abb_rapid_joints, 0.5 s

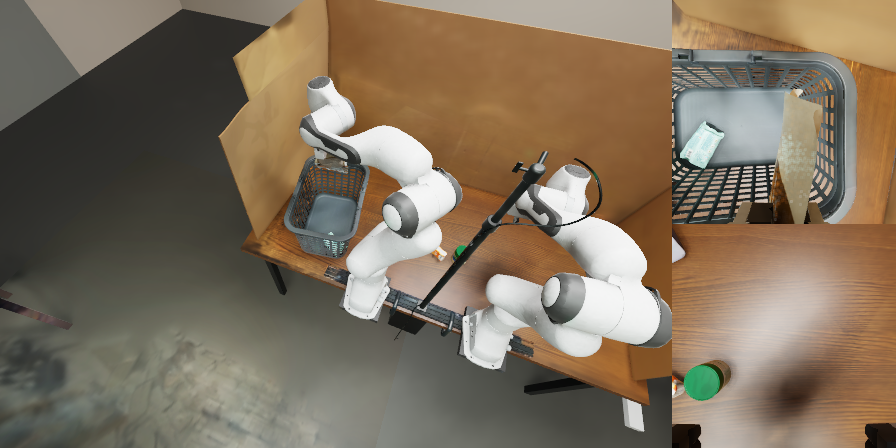R joints 0 -38 1 -158 -1 120 45, 331 -249 343, 0 -3 -100, 2 -100 3, 78. L joints 69 -29 -16 -130 -15 105 5, 292 552 489, 13 -2 -99, 98 13 12, 6. Camera -515 193 1300, 50 20 -84, 37 -93 0
T_ROB_R: MoveAbsJ [0.1,-37.9,0.7,-158.5,-1.1,120.4,45.0], vmax, fine, tool0;
T_ROB_R: g_MoveTo 77.8;
T_ROB_L: MoveAbsJ [68.8,-29.1,-16.2,-130.0,-14.9,104.7,5.0], vmax, fine, tool0;
T_ROB_L: g_MoveTo 5.6;

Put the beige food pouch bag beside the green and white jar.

T_ROB_L: MoveAbsJ [62.4,-34.0,-15.9,-129.8,-22.9,99.2,8.1], vmax, fine, tool0;
T_ROB_L: g_MoveTo 4.8;
